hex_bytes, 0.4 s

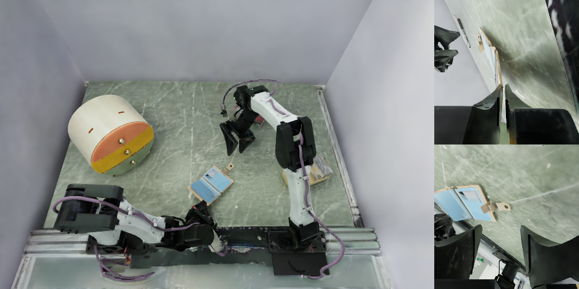R 103 879 511, -39 88 -25, 76 47 45, 59. L -10 907 299, 52 55 65, -37 83 -41, 3. Camera 948, 3 85 52, 100 -4 0

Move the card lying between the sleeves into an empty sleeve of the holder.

8057FE7FC7FF8048065767FA7C680873980A807FEC
